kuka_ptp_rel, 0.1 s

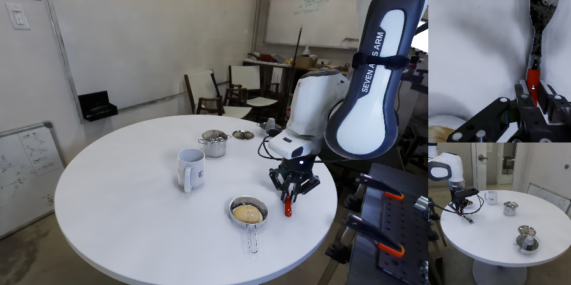R joints 6 25 -2 -159 -4 183 -106, 353 33 13, 0 0 -100, -91 -42 0, 15. Camera 246 530 424, 53 -71 -47, -79 -62 4

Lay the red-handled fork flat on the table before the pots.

PTP_REL {A1 0.00, A2 -0.50, A3 0.01, A4 -0.17, A5 0.06, A6 -0.35, A7 0.07}
GRIP(0.1)
